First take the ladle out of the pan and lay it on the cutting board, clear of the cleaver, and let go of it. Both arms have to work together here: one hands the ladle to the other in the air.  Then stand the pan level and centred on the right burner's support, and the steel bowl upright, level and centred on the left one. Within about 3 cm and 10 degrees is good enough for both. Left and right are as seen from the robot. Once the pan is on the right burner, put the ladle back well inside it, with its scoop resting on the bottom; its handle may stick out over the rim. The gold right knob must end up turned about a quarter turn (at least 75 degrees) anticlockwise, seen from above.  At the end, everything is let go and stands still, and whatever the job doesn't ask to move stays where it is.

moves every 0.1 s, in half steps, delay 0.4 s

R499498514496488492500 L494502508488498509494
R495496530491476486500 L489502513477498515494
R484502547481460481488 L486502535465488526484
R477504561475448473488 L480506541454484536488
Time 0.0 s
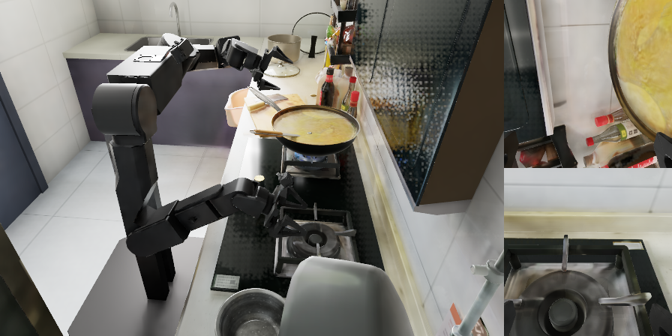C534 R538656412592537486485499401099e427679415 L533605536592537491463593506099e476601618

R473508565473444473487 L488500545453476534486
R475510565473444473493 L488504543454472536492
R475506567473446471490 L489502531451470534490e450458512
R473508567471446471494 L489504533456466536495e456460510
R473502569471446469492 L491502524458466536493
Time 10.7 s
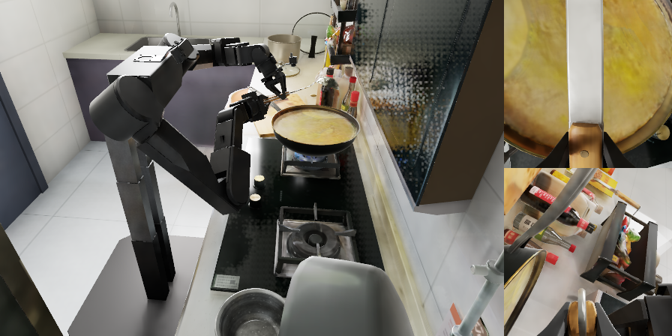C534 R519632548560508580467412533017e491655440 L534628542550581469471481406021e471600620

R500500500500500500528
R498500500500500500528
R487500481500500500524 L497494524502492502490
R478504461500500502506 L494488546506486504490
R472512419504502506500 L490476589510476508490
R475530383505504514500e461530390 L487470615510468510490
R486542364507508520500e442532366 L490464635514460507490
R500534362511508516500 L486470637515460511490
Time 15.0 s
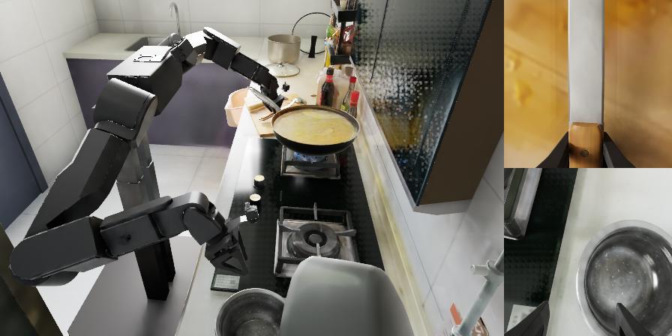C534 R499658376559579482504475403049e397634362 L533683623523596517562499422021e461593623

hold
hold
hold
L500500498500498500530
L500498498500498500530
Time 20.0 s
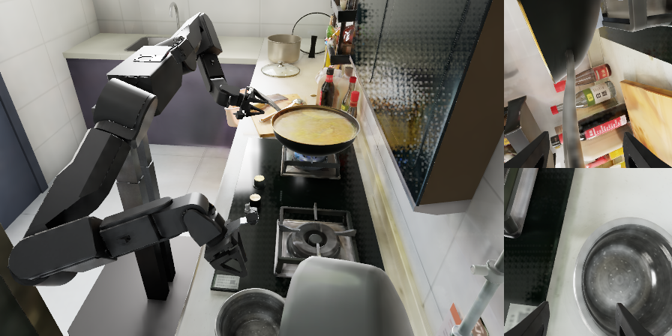C534 R499659375558579481503475403049e397634362 L521650570596529496473593527053e456582624

L530486499500500494500
L518486499
L512482497
L512484497
L512482497
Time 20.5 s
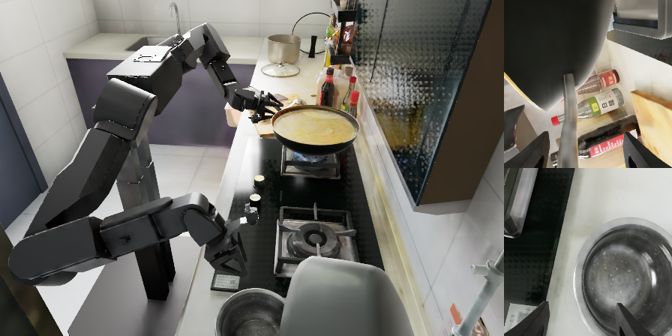C534 R499659375558579481503475403049e397634362 L534653569596527496475593527053e460590624

L512482497
L510486498
L506492500
L502496500
hold
hold
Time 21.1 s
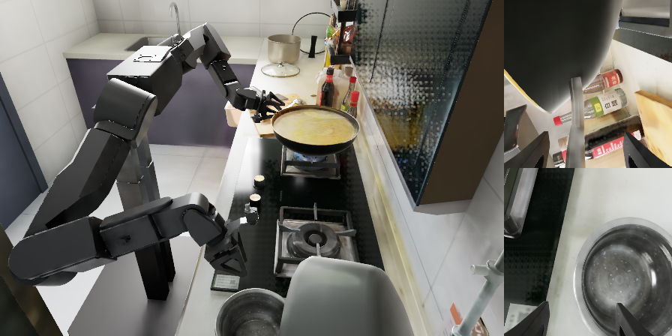C534 R499659375558579481503475403049e397634362 L536651569597525496477593527053e460590624

hold
L500500500500500500460
L500500500500500500460
L500500500500500500461
L500502500500500500481
L498504500500500502486
L498506500500500502486
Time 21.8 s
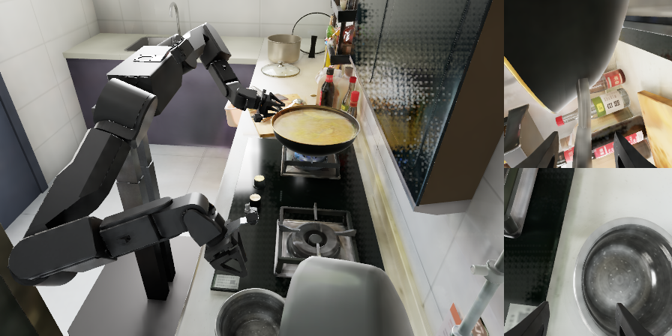C534 R499659375558579481503475403049e397634362 L536651569597525496477594527029e460590624

L498504500500500502486
L500482498492496496490
L502460494486494491490
L498434492485494489490
L492416492486496491488
L494400492489500486488
L498388490491502480488
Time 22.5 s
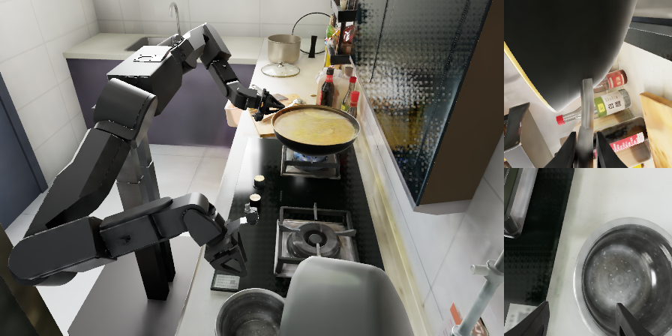C534 R499659375558579481503475403049e397634362 L537649569597523496479595523013e459590624

L509398480489504478490
L513408473489506476490
L515420473489504478490
L513426475491504478490
L513426475489504478490
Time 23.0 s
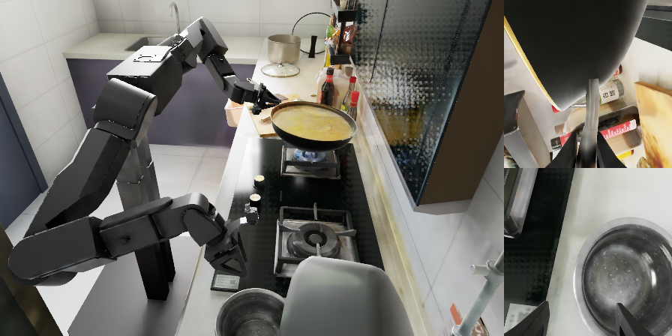C534 R499659375558579481503475403049e397634362 L533645572596528501473594519013e456584624

L513424475489504478490
L509440480493504484486
L504464490496504490486
L502488500500500496486
L500502506
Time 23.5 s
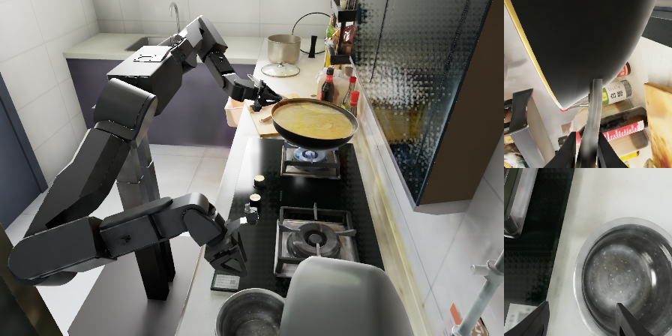C534 R499659375558579481503475403049e397634362 L534640570597524500477596517015e456583625

L500502504
hold
hold
hold
hold
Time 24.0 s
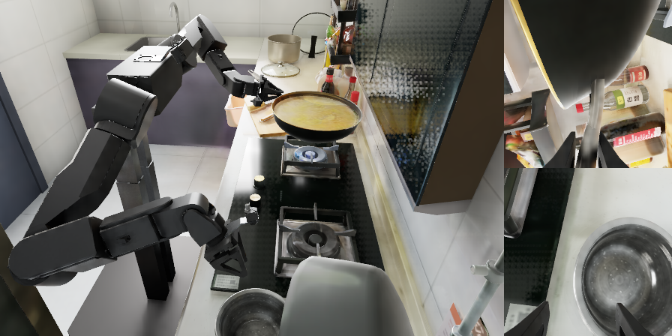C534 R499659375558579481503475403049e397634362 L535634568598518498482597516015e455582625

hold
L505500488500504500490
L511500473500508500490
L520498445498516498490
Re502484490 L526492421494522496490
Re503480488 L533488394492530494490
L535486386494532494490
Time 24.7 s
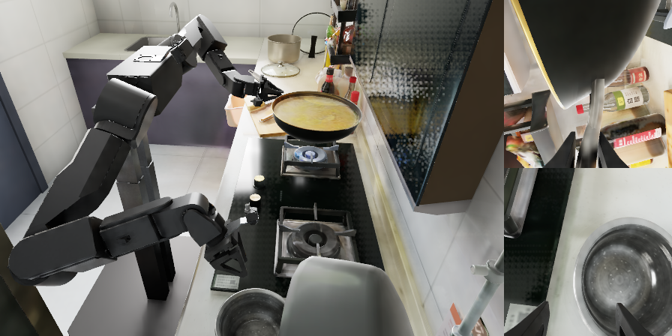C534 R499659375558579481503475403049e397634362 L535634568598519497482597517015e456583624

R500502508 L537486384494532496490
R500502506 L539488384494532496490
R500500504 L539488386492530496490
L539488386492530496490
Re504482490 L539488386494530496490
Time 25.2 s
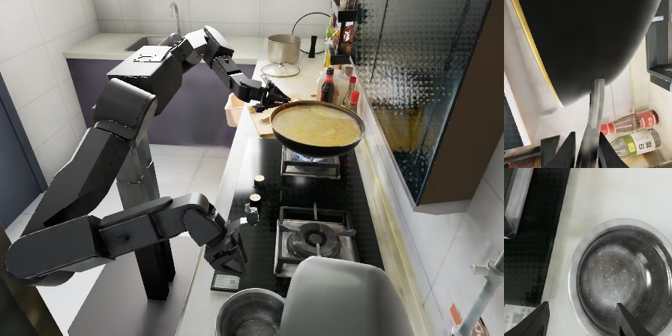C534 R499658374558579480503473404049e397632361 L541635548595519476486597520015e463594623

Re503480488 L539488384494530496490
L539490380494530498490
L537492380494530500490
L533498378496530500490
L533500380496530500490
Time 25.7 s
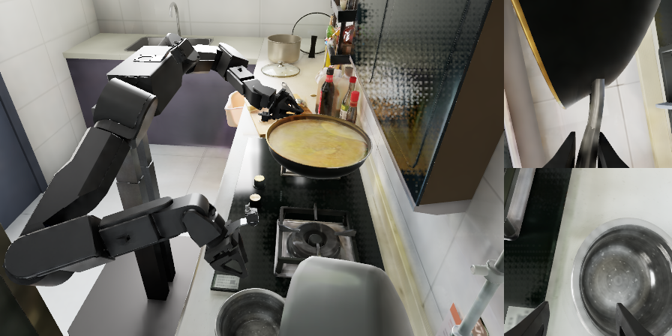C534 R499659375558579481502475403049e397631360 L549634521585517450493598521015e479607615

L533502378496530502490
L533500380496530502490
Re504486492 L531504381498528502490
Re504486492 L533508382498526502490
R504518498 L529520393496524502490
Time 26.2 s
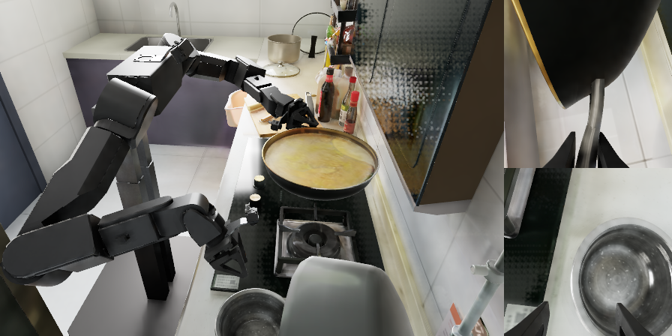C534 R499659375558579481503474403049e397629359 L557633494569515429499598520015e497615600

R508538496 L526530405496520502490e542528416
R511566485 L519542425498516504490
R517584477 L513552437498512506490
R519584479502506502500 L506554456496506506490
R523570479500506500500 L498562464498504510490
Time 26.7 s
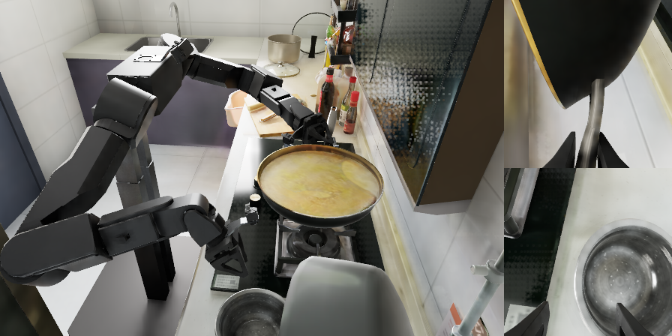C534 R499660376559579482505474404049e398628359 L564636469550514415505598519015e511619582

R521548483500506500495 L489556472498504510490
R519536487502506500495 L485542473498504508490
R516518489 L479520469494506506540
R510508492 L479514471496506506540
R506504496 L481528477502504510533
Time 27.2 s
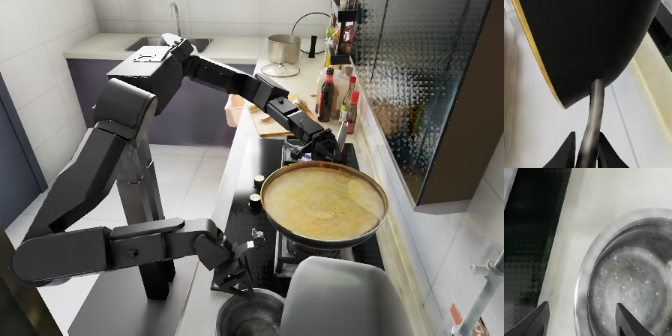C534 R503676373558579481505473404048e400633360 L569646462546515412507598520015e515623573

R506502498 L475550481509504512512
R506502498 L475550481507504512500
R506502496 L473550481507506512500
R504502498 L475548483507504512500
L481542489506504508500
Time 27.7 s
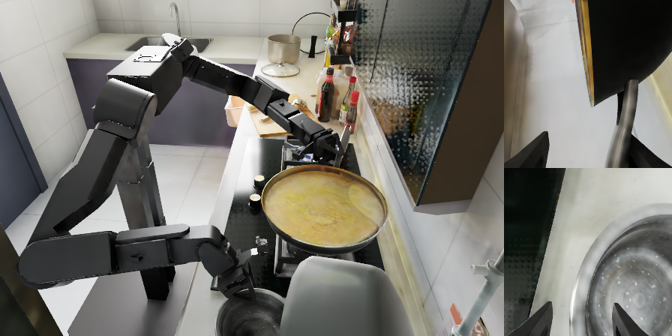C534 R504680372557580481505473404044e401635361 L570643461546509411510598515054e515625571

L490532498504502506500
L500526508504498506500
L502518508
L504510508
L504508506
